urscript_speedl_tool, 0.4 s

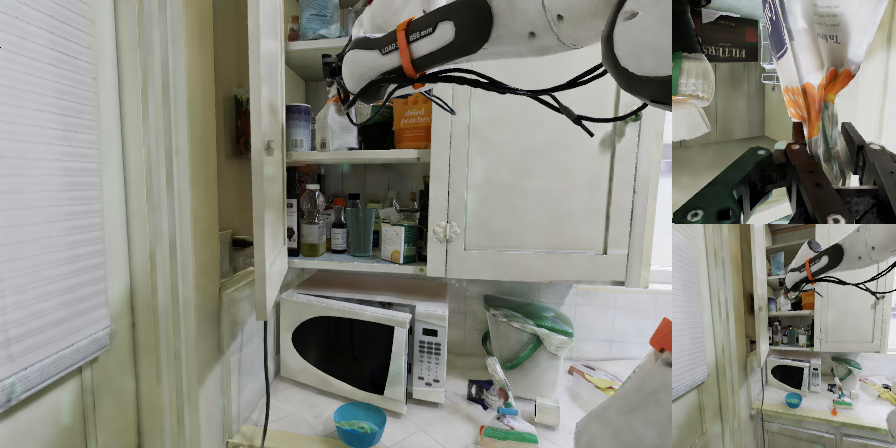R 0 -237 873, -37 18 91, -93 3 -38, 32. Camera 568, 0 11 99, 100 -1 0

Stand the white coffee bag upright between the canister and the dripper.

speedl(in_tool([-0.074, -0.031, 0.065, 0.31, -0.03, 0.04]), a=5)
rq_move(255)
